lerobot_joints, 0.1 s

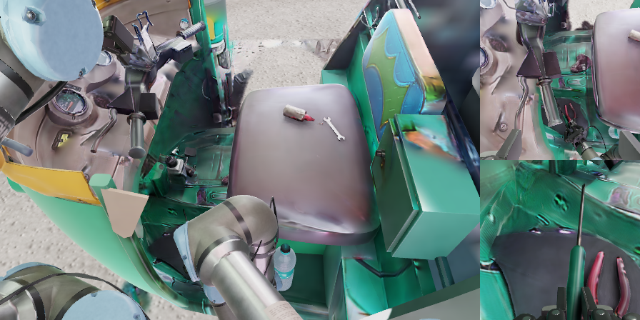R joints 129 13 81 -233 -95 2, 439 266 -306, 66 41 -63, 55 -83 4, 17. L joints 72 -127 110 -101 -80 -16, 372 300 537, 50 1 -87, 0 -100 -1, 87. Camera -122 1 840, 67 10 -74, 9 -99 -5
{"right_j1.pos": 129.4, "right_j2.pos": 12.8, "right_j3.pos": 80.8, "right_j4.pos": -233.2, "right_j5.pos": -95.1, "right_j6.pos": 1.9, "right_grip.pos": 19, "left_j1.pos": 72.2, "left_j2.pos": -126.5, "left_j3.pos": 110.4, "left_j4.pos": -100.9, "left_j5.pos": -80.4, "left_j6.pos": -15.7, "left_grip.pos": 100}

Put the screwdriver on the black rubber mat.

{"right_j1.pos": 130.8, "right_j2.pos": 19.9, "right_j3.pos": 71.4, "right_j4.pos": -227.6, "right_j5.pos": -96.4, "right_j6.pos": -4.7, "right_grip.pos": 0, "left_j1.pos": 72.2, "left_j2.pos": -126.5, "left_j3.pos": 110.4, "left_j4.pos": -100.9, "left_j5.pos": -80.4, "left_j6.pos": -15.7, "left_grip.pos": 100}
